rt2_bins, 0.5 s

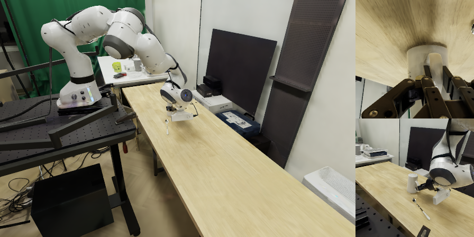R 509 -55 65, 18 75 -64, -97 25 3, 18. Camera -55 -1130 685, 42 76 -49, 88 -48 0

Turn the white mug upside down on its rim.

0 128 128 119 132 127 128 255
